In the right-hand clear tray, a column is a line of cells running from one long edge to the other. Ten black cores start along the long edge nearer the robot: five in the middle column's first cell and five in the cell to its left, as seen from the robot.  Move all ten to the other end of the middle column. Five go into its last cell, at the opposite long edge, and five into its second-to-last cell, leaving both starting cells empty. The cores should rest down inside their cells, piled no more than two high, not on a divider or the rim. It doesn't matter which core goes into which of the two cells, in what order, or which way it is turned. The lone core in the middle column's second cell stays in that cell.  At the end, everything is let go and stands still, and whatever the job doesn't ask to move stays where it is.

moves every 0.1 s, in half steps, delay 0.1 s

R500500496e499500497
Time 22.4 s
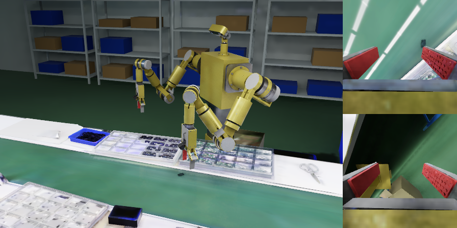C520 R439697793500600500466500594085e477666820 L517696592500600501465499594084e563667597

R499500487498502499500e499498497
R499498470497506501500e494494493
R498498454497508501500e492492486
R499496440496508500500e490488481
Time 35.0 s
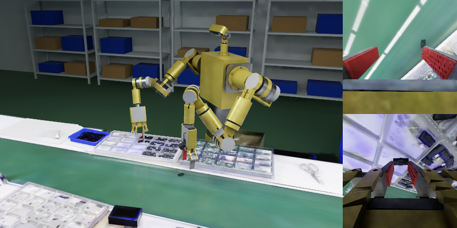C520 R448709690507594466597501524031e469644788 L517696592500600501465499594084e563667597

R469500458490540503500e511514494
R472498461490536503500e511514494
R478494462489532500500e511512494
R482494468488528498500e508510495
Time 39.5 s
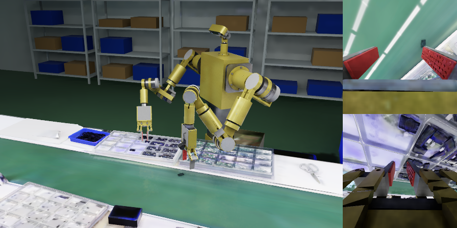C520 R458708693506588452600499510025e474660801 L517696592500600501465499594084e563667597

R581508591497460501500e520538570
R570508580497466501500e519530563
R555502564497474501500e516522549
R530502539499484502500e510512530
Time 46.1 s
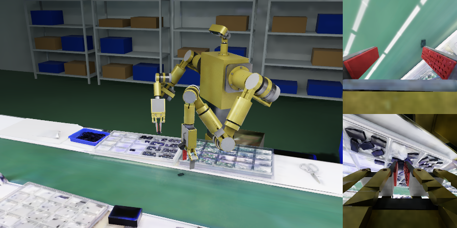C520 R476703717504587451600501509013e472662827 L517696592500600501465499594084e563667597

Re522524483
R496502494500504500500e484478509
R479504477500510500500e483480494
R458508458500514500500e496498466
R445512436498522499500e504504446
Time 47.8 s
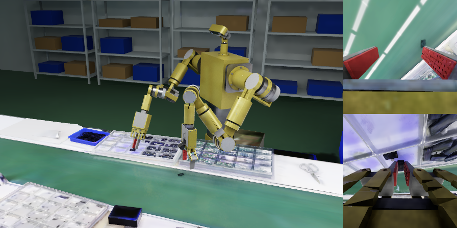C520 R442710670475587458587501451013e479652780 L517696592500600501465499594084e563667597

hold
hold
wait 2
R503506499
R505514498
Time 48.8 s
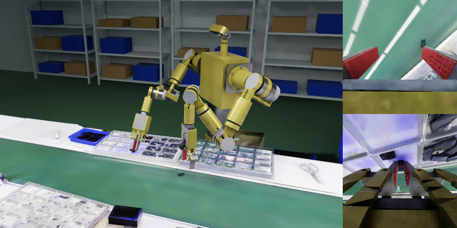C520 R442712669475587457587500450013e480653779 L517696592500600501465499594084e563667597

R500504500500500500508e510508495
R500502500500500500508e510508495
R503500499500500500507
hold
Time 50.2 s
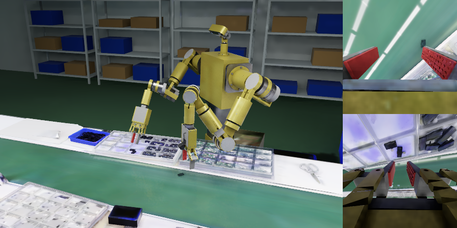C520 R442701669475587457587501450026e480650777 L517696592500600501465499594084e563667597

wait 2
R510506506e505510504
R535516526504500500500e516528508
R569528550510502497500e529548513
R593532570512504496500e542564520
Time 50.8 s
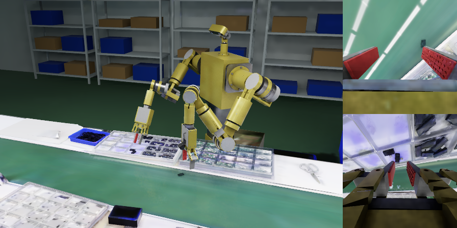C520 R448703673475588460586502450026e482654778 L517696592500600501465499594084e563667597

R608530588512504496500e555574525
R611520596508506495500e563576531
R605516600506510490500e565570531
R591508593504512489500e560558529
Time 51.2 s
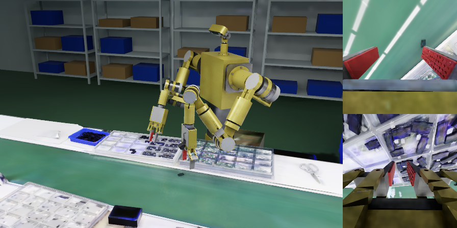C520 R470708693476592469584503445026e493669783 L517696592500600501465499594084e563667597

R570504576503510493500e551542524
R542502548502506494500e533526515
R515502516e512510507
hold
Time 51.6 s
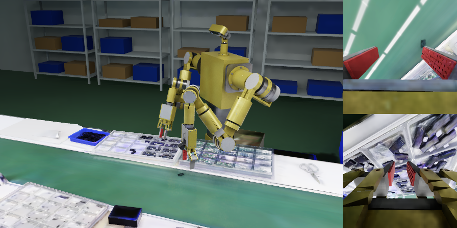C520 R482710707479594473580501440026e502677787 L517696592500600501465499594084e563667597

hold
hold
hold
R503512499500500500483
R503522497500500500483
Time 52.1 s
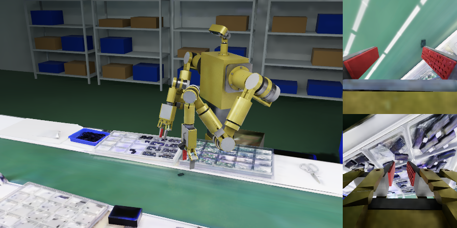C520 R482710707479594473580501440023e502677787 L517696592500600501465499594084e563667597

R501516498500500500489
R500508500
R500508500
R500506500
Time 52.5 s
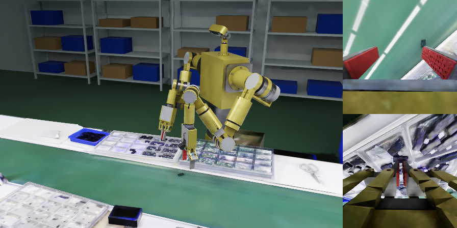C520 R482713707479594473580500440006e503678789 L517696592500600501465499594084e563667597

R500504500e516506498
R497500503e513506499
R493498506
R491500507
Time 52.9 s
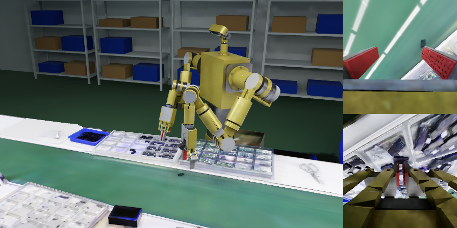C520 R481714707479594473580500440006e505679789 L517696592500600501465499594084e563667597

R491500507
R493500508
R493500506
R497492503
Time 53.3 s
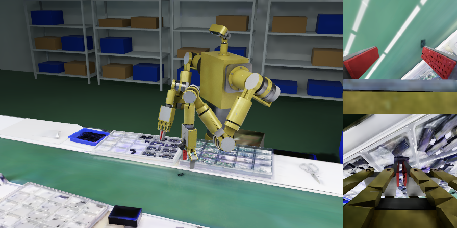C520 R480714709479594473580500440006e504679790 L517696592500600501465499594084e563667597

R500484500
R504490501500500500535
R505496504500500500535
R504500506500500500525
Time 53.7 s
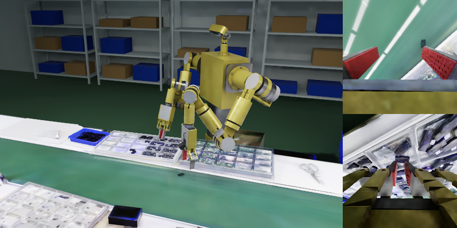C520 R480712710479594473580501440025e504679789 L517696592500600501465499594084e563667597

R502500505500500500506
R502502507
R502502505
R502500505e513506501
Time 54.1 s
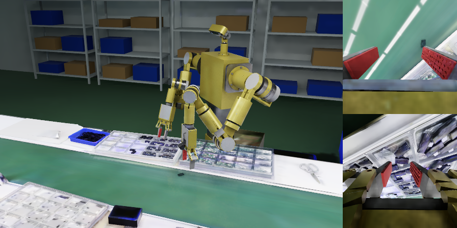C520 R481712711479594473580500440040e504679790 L517696592500600501465499594084e563667597

R502500505e513506501
R505500504
hold
R501494498
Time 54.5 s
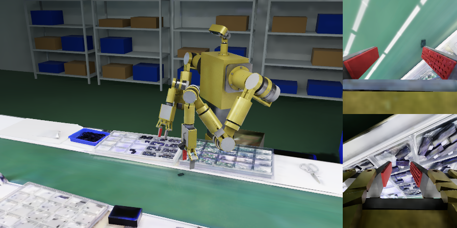C520 R481712712479594473580500440040e505680790 L517696592500600501465499594084e563667597

R501486496
R501490496
hold
hold
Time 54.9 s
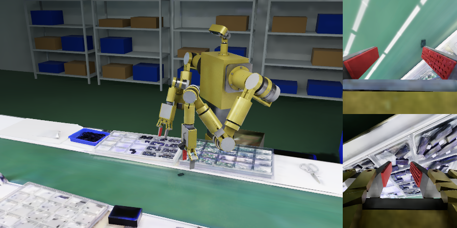C520 R481710712479594473580501440040e506679789 L517696592500600501465499594084e563667597

hold
R496500494500504500468
R492502488500506500468
R494510487500506500479
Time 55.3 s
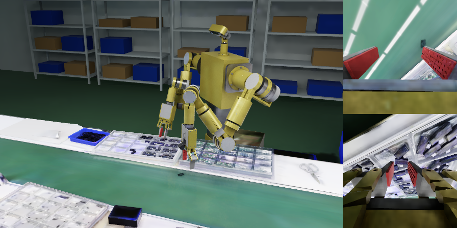C520 R481711711479594474579501438020e506679788 L517696592500600501465499594084e563667597

R498516489500508500500
R500510494500504500507
R500508500
R499512504
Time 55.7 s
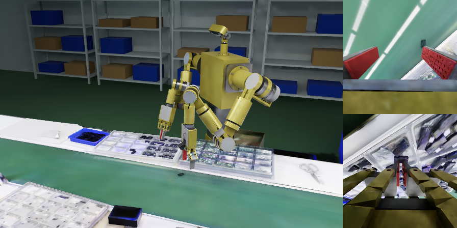C520 R480713709478594475576501435006e506679788 L517696592500600501465499594084e563667597

R499508502
hold
R498500499500490500500
R496498499500480500500
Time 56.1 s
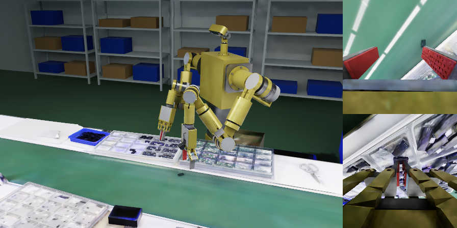C520 R480714709478594474577500437006e506679789 L517696592500600501465499594084e563667597

R495498502500478500500
R495500502499478502500
R497492501499490502500
R499484502
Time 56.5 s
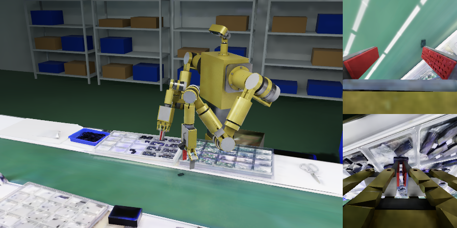C520 R480714709482594471586501449006e503679792 L517696592500600501465499594084e563667597

R503490503500500500535
R504498506500500500535
R503502508500500500526
R502502505500500500507
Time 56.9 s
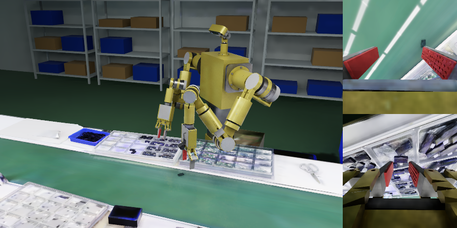C520 R480711710482594470586501449037e502679791 L517696592500600501465499594084e563667597

R502502505
R504500506
R502500505
R503500503
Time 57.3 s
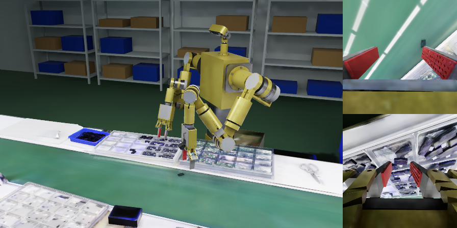C520 R481712711482594470586500449040e503679792 L517696592500600501465499594084e563667597

R503500503
hold
R500494500
R501486498
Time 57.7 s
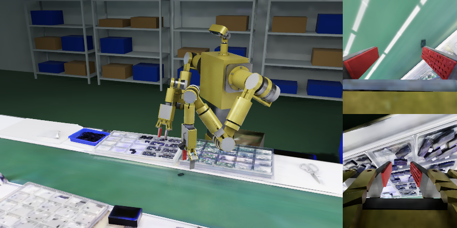C520 R481712711482594471586501449040e503680792 L517696592500600501465499594084e563667597

R501492496
hold
hold
hold
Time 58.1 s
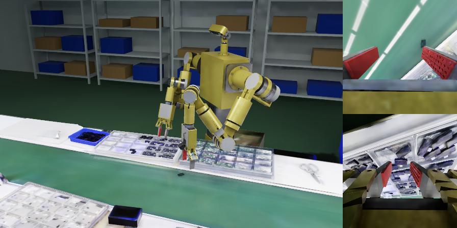C520 R481710711482594471586501449040e503679792 L517696592500600501465499594084e563667597

R499508502
R497516503
R499516502
R502516501
R500516500
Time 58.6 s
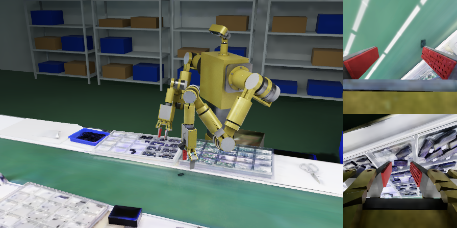C520 R481713711482594470586500449040e503680793 L517696592500600501465499594084e563667597

R499514502
R499508502500500500488
R500502500500500500488e510504495
R500500500500500500492e511502494
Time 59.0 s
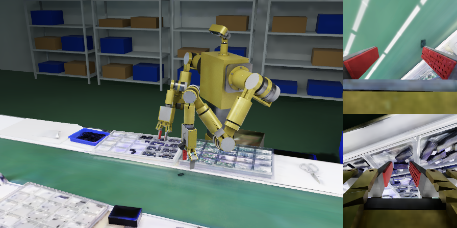C520 R481715711482594470586501449034e504681794 L517696592500600501465499594084e563667597

hold
hold
hold
R501490498
R503480499
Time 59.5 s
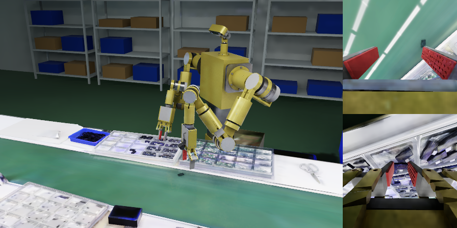C520 R481715711482594471586501449030e505681793 L517696592500600501465499594084e563667597

R501444498
R498410499
R498440495
R500484496
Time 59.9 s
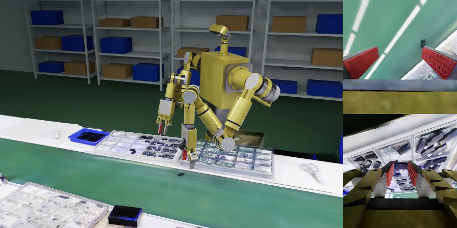C520 R481703712482594471586501449030e503677787 L517696592500600501465499594084e563667597

hold
hold
R494504493502496501500e492496499
R475512476505486504500e470484501
R450520457506476507500e443468504
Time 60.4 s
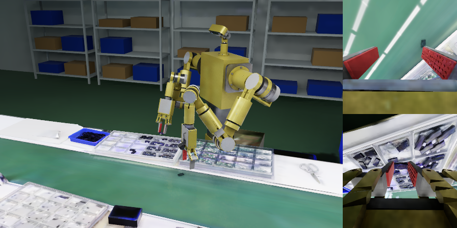C520 R480703710482594471588502452030e500675786 L517696592500600501465499594084e563667597

R428526449507474505500e423452505
R407528452507476503500e414436506
R390518456504480500500e411424509
R385508465500488496500e419422510
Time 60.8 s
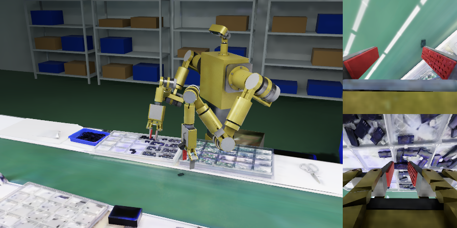C520 R465708698487595472595505471030e485664787 L517696592500600501465499594084e563667597

R389492472495494496500e432424510
R407482480493498497500e449438510
R442484489e472462506
R475492497e489484500
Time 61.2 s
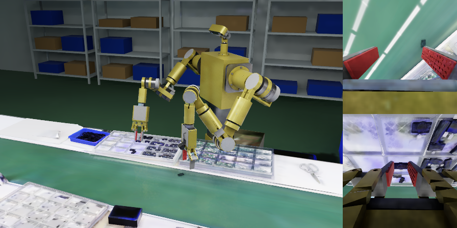C520 R444707693491594468597501475030e472651789 L517696592500600501465499594084e563667597

R494498500
hold
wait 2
R503506497
R507512494
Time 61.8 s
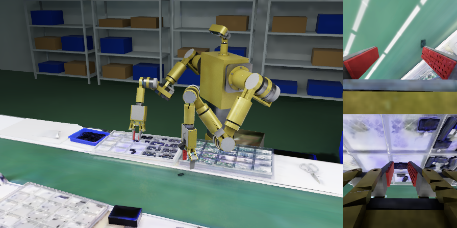C520 R442707693491594468597501475030e471649789 L517696592500600501465499594084e563667597

R503518497
R500526500
R499528504
R499528504
